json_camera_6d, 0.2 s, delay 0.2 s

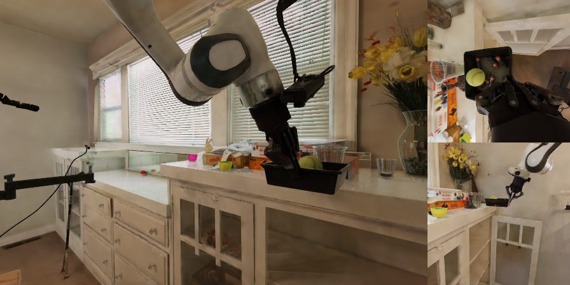R 178 62 459, 43 89 16, -58 41 -70, 9. Camera 152, -1 -100 -4
{"arm": {"position": [0.178, 0.062, 0.459], "rotation": [0.688, -0.213, -0.694, -0.582, 0.409, -0.703], "gripper": 0.009}}

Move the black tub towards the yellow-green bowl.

{"arm": {"position": [0.120, 0.051, 0.493], "rotation": [0.686, -0.221, -0.693, -0.574, 0.422, -0.702], "gripper": 0.000}}
